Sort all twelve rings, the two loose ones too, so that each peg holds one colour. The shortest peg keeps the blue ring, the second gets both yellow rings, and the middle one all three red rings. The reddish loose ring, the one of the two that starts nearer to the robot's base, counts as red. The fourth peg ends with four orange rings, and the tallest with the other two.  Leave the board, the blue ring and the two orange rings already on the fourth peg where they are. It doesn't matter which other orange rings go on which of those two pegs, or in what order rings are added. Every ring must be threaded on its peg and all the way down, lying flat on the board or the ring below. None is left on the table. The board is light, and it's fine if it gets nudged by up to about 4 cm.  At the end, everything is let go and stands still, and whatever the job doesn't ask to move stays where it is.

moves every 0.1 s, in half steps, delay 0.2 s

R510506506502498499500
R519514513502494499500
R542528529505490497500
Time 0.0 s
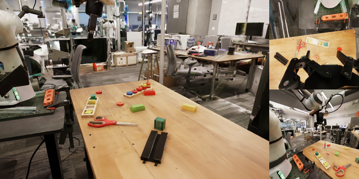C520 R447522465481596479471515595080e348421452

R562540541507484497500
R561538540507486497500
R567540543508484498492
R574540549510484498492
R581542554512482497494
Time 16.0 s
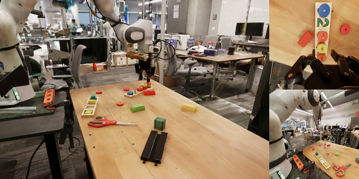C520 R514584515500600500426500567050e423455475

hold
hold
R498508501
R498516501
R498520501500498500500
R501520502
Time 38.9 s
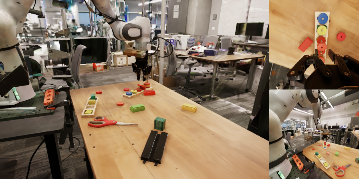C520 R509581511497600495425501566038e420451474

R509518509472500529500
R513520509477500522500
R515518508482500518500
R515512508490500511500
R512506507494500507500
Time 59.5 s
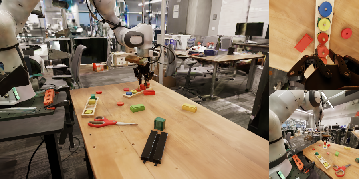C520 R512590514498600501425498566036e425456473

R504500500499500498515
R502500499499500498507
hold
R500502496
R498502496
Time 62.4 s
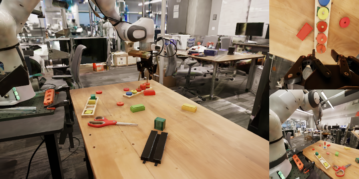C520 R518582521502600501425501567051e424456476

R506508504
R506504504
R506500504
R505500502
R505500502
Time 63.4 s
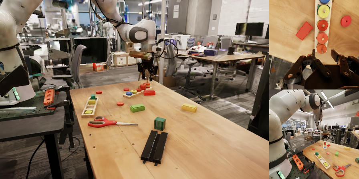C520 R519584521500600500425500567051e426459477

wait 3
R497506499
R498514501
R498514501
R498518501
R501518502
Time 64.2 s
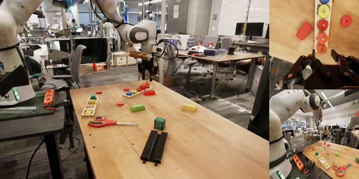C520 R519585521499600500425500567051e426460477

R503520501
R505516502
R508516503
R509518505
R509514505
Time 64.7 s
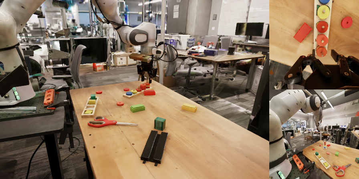C520 R518588521498600499425499567051e427461477

R509510505
R511506504
R511504504
R511502504
R508504503
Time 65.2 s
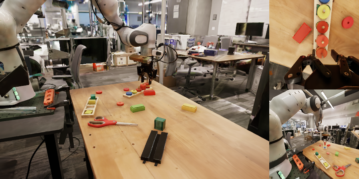C520 R517590521497600499425499566051e427462477

R505504502501500497474
R502502499499500498474
R502502499500500500477
R500500500500500500485
R500500500500500500489
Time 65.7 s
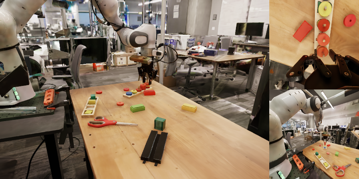C520 R519590522499600500425500566038e427463477

R500500500500500500489
R500500500500500500489
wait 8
R495486498
R492474497
R492456497
R489438496
R487426495
R481420493
R462428476
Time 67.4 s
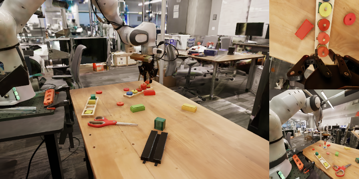C520 R520587522501600500425501566036e427461477

R446436461499500507490
R443456460499500507490
R442482457499500507490
R443500460499500507490
R448512465501500506490
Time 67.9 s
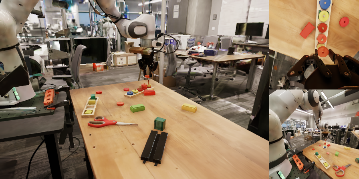C520 R519577520502600500425502567036e423455475

R459510471
R467510478
R475506485
R480504490
R482502491
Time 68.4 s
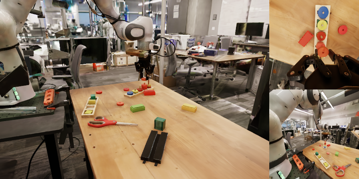C520 R514581515500600499426501567036e422453474

R485506492
R488508493
R488508494
R491506495
R491502495
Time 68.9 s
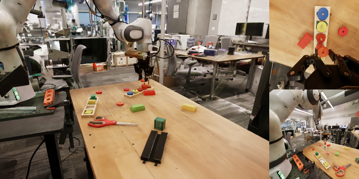C520 R512583514500600499426501567036e422453474

R493500494
R493500494
R493500494
R492498497
R493498499
R494496501
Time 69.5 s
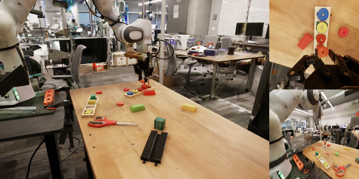C520 R512584514500600499426501567036e422453474

R495494503
R495492504
R495492504
R496494502
R496496500
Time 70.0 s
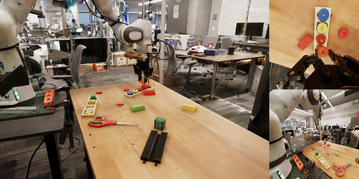C520 R512584514500600500425500567036e422453473

hold
hold
hold
hold
hold
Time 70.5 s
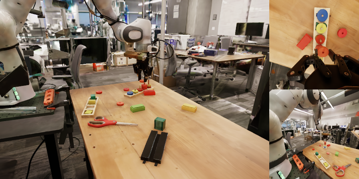C520 R511583514500600500426500567036e422452473

R504502500
R507504501
R511504504
R513506505
R516506506
R519508507
R521510508
R521512508
R520514508
R519516507
R516516506
R516516506
R516516506
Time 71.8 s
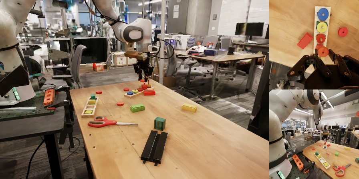C520 R512583514500600500426500567036e422452473

R516514506
R513514505
R508510503
R503504501
hold
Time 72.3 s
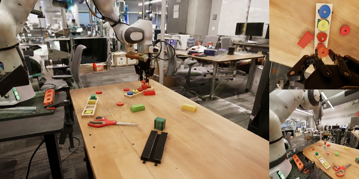C520 R514585515500600501426500567036e423454473

R496500500
R496496500
R496496500
R497496499
R497496499
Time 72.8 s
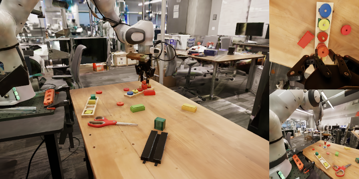C520 R514586515499600500426499567036e424455474

R497496499
R499496498
R498498496
R498498496
R498498496
R498498496
R498498496
R498498496
R498498496
R498498496
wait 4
R497502499
R497504499
R500508500
R500510500
R503514501
R503516501
R505516502
R505514502
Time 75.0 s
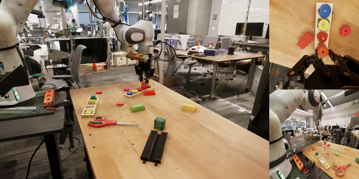C520 R514586515499600500425499567036e424455474

R506512504501500497515
R508512503501500497515
R509512505501500497515
R509512505501500497507
R509510505
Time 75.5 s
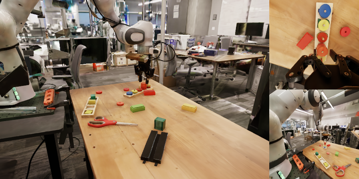C520 R513586514498600499425499567047e424455474

R509510505
R512508506
R509506505
R508502503
R506500504
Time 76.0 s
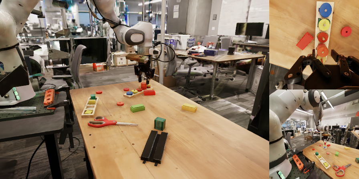C520 R513587515499600500425500566051e424456474

R505498502
R504498503
hold
hold
hold
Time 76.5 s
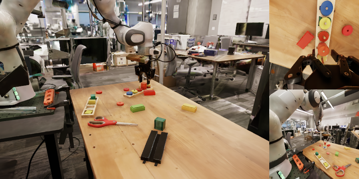C520 R514588515500600500425500566051e424456474

hold
R495488498
R491474495
R506460513
R521448530
R521462534499502503500
R515482531
R509506523
R507520514498502505500
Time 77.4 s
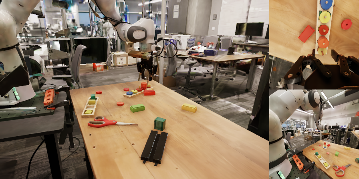C520 R518582519502600500426501567051e424457475

R506522508498502505500
R504516505
R501514502
R498512501
R497514499
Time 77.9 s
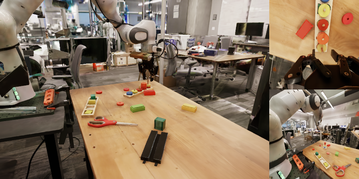C520 R520585522502600501426501568051e426460477

R496510497
R496504497
R496500495
R496496495
R496496495
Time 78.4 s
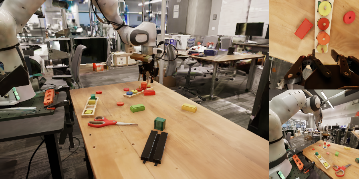C520 R521588523501600500426501568051e427462478

R494496496
R494498496
R496498497
R496498497
hold
hold
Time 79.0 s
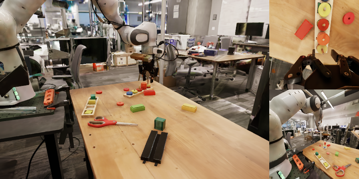C520 R520587522500600500427500568051e427462478

hold
R500506500
R500514500
R500514500
R500518500
R503520501
R505522502
R505520502
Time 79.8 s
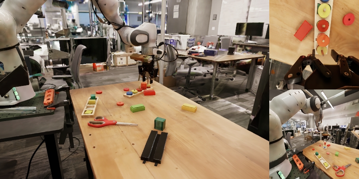C520 R519589522499600499427500568051e427463478

R508520503
R509520505
R509516505
R510512506
R512508506
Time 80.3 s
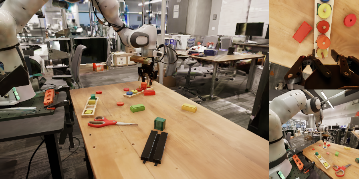C520 R519592521498600499426499568051e428464478

R512504506
R512504506
R511506504
R509506505503500496474
R506506504503500496474
R505504502501500497477
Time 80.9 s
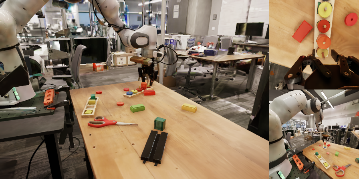C520 R519592522498600499426499568049e428465478

R503500501502500499485
R500500500500500500489
R500500500500500500489
R500500500500500500489
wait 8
R492488497
R486476493
R486458493
R486440493
R483428493
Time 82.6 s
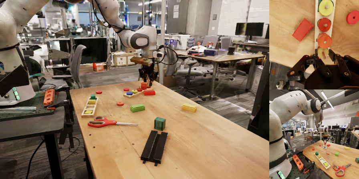C520 R520592522500600500426500568036e428465478

R478422491
R470420488
R464420486499500507490
R445436464499500507490
R429452443500502509490
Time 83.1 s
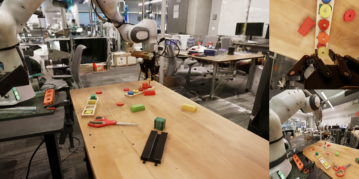C520 R523582523503600500426502568036e426460477

R408470424498502510490
R400478417500500509490
R398482420
R399494424
R402504429
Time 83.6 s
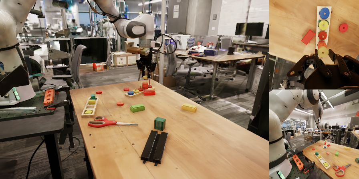C520 R515578513501600498428502569036e421452473

R409508439
R425516454
R441520468
R454518478
R464516484
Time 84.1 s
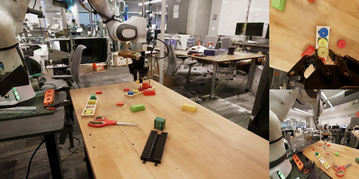C520 R504582502500600498428501569036e417445469

R472512489
R478510491
R483512493
R486512493
R488514493
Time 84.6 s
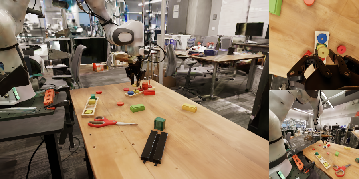C520 R500586500500600498428501569036e417445468

R488516494
R488512494
R488508494
R490502494
R490498494
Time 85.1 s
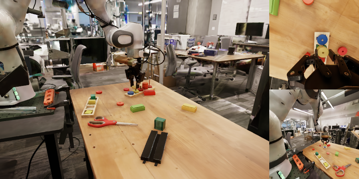C520 R499589500500600499428501569036e418446468

R491498495
R491498495
R491498495
R492496497
R493494499
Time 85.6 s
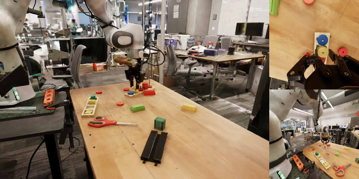C520 R499589500500600499427501568036e418446468

R495494503
R495492504
R495492504
R496494502
R496496500
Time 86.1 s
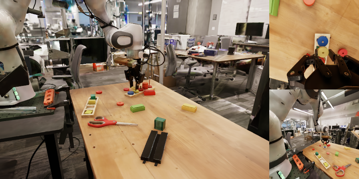C520 R499589499499600499427500568036e418446468

hold
hold
hold
hold
hold
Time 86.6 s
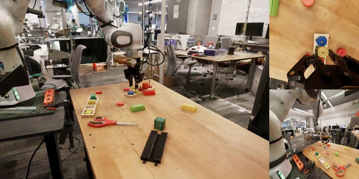C520 R498589500499600500427500568036e417445468

R504502503
R506504504
R509504505
R512506507
R515506508
R518508509
R520510510
R520512510
R518514509
R517516507
R514518507
R514518507
